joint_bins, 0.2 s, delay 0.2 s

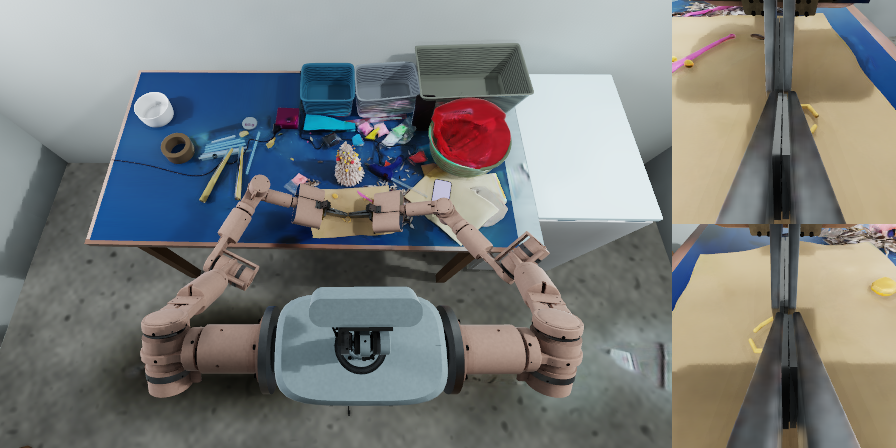R joints -53 74 40 -57 109 54 -91, 479 -8 19, 8 91 -40, 100 -8 1, 0. L joints -121 -93 117 -58 -78 72 84, 480 27 21, -9 -91 -40, -100 9 1, 0. Camera -28 33 1186, 37 2 -93, 0 -100 -2

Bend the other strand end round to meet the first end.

128 128 127 127 127 128 129 0 128 128 128 128 128 128 128 0
